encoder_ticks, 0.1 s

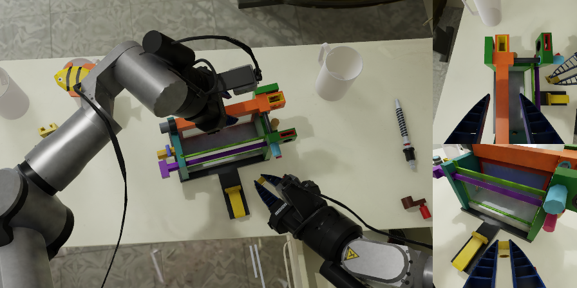R joints -38 -57 84 -105 51 25 15, 367 -61 56, 61 61 -50, 71 -71 0, 15. L joints -65 36 -46 -72 77 69 124, 490 15 168, 14 -48 -87, -96 -29 0, 45. Camera 138 31 1125, 28 1 -96, 2 -100 0
1618,1399,3004,851,2628,2332,2224,15,1307,2458,1520,1225,2928,2831,3460,45

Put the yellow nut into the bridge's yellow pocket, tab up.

1588,1369,3021,800,2579,2351,2195,0,1307,2458,1520,1225,2928,2831,3460,45
